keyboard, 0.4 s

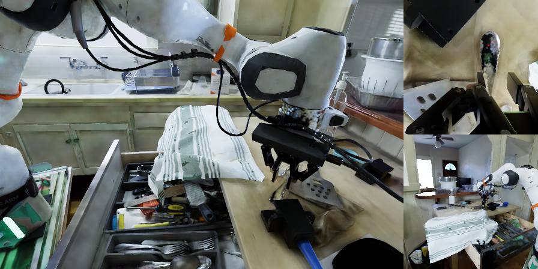R 221 330 402, 3 100 6, -76 -1 65, 34. Camera 370, 2 45 89, 100 -4 0

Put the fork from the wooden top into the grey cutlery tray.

> d2 f10 s2 q1 x1
